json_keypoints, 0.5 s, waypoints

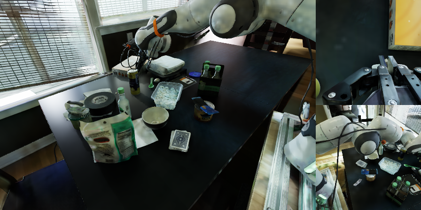R 877 -155 77, 46 11 -88, 31 -95 5, 10. Camera 192 502 480, 51 -63 -59, -79 -61 -4
{"arm": {"points": [821.0, -167.9, 182.8, 872.0, -140.8, 76.6, 881.4, -169.6, 78.1]}}

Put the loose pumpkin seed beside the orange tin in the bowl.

{"arm": {"points": [777.0, -134.1, 284.4, 812.3, -108.1, 172.3, 824.4, -123.9, 174.2]}}
